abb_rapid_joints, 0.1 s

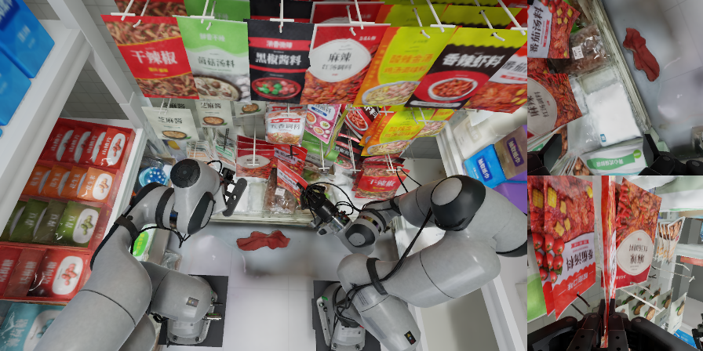R joints -57 32 37 -163 112 96 -16, 415 -113 316, 69 71 13, -72 70 -2, 5. L joints -16 -51 -4 -170 -6 136 100, 327 162 411, 27 -12 -95, -87 40 -30, 90. Camera -37 23 1277, 45 1 -89, 4 -100 1
T_ROB_R: MoveAbsJ [-57.1,31.5,37.2,-163.1,111.6,96.0,-16.2], vmax, fine, tool0;
T_ROB_R: g_MoveTo 5.5;
T_ROB_L: MoveAbsJ [-15.8,-51.3,-4.3,-170.2,-6.3,136.3,99.7], vmax, fine, tool0;
T_ROB_L: g_MoveTo 89.5;

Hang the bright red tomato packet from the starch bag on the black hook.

T_ROB_R: MoveAbsJ [-58.4,30.0,38.7,-163.3,112.8,95.2,-14.1], vmax, fine, tool0;
T_ROB_R: g_MoveTo 0.3;
T_ROB_L: g_MoveTo 89.6;
